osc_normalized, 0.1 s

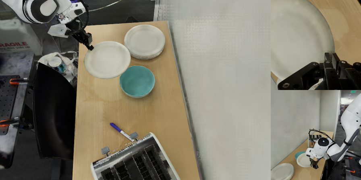R 516 230 129, 36 -26 -90, -71 55 -44, 10. Camera 701 -424 926, 3 45 -89, 100 -6 0

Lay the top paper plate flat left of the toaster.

[-0.010, -0.104, -0.034, 0.000, 0.008, -0.124, 0.99]
